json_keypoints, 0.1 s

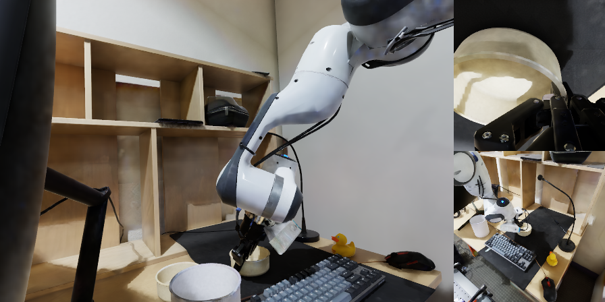R 645 82 34, 44 13 -89, -38 92 -5, 6. Camera 111 450 331, 84 -54 5, -54 -84 -5
{"arm": {"points": [591.8, 66.6, 140.0, 650.0, 70.6, 34.3, 640.1, 94.3, 32.9]}}

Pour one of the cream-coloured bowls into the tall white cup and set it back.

{"arm": {"points": [592.0, 66.5, 140.1, 656.7, 54.7, 35.3, 633.6, 110.2, 32.1]}}
